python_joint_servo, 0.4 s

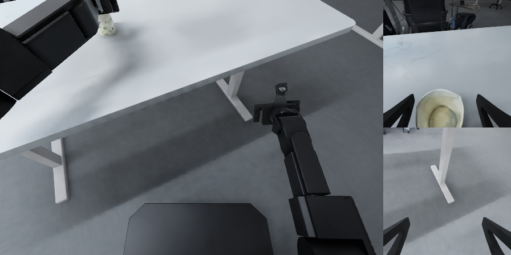R joints -5 9 0 -86 1 1 34, 605 -268 -161, 84 -8 -53, 1 -99 16, 99. L joints 63 -32 -60 68 60 43 -28, 818 317 93, 90 22 -39, 23 -97 0, 85. Torso joints 160. Base. Camera 219 23 353, 49 0 -87, 0 -100 0
right.servo_j([-0.091, 0.149, 0.005, -1.505, 0.012, 0.016, 0.595])
right.gripper.move(0.099)
left.servo_j([1.092, -0.563, -1.056, 1.195, 1.048, 0.746, -0.489])
left.gripper.move(0.085)
torso.move(0.160)
base.move(0.000, 0.000, 0.000)

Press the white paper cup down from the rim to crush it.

left.servo_j([1.110, -0.561, -1.055, 1.130, 1.050, 0.691, -0.468])
left.gripper.move(0.029)
